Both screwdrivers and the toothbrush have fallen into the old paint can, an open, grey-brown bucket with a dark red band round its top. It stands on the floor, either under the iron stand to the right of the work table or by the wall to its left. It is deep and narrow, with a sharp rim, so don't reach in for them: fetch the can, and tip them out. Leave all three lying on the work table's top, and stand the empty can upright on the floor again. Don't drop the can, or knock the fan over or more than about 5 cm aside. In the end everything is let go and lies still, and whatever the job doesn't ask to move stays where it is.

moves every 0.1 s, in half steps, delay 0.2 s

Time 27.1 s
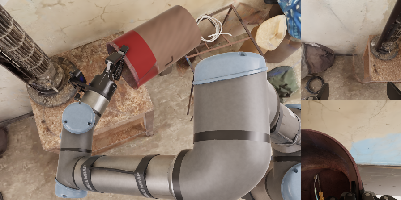C575 R481704350542508590500400509007 L380637259481588543592501539087

R432530477524500470493
R425528473525500466493
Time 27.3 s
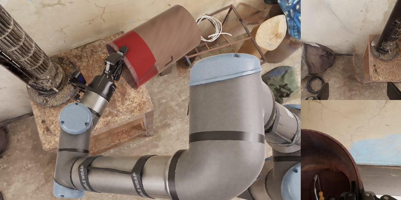C575 R480705350542505591497400507007 L380637259481588543592501539087

R424526468528500465493
R430520468525498466493
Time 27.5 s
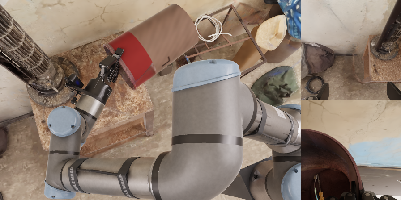C575 R476707349542499591491400502007 L380637259481588543592501539087

R439516467524498468493
R449512470521498473493
